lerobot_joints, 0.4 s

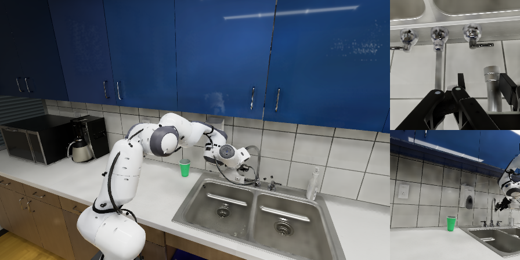R joints -8 24 -15 -105 83 165 -90, 707 -313 219, 75 -10 -65, 13 99 -1, 47. Camera -361 -432 824, 88 34 -32, 36 -93 0
{"j1.pos": -8.5, "j2.pos": 24.2, "j3.pos": -14.7, "j4.pos": -105.4, "j5.pos": 83.2, "j6.pos": 165.3, "j7.pos": -90.5, "grip.pos": 54}

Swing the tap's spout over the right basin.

{"j1.pos": -13.5, "j2.pos": 26.7, "j3.pos": -15.4, "j4.pos": -102.0, "j5.pos": 84.5, "j6.pos": 161.5, "j7.pos": -92.4, "grip.pos": 55}
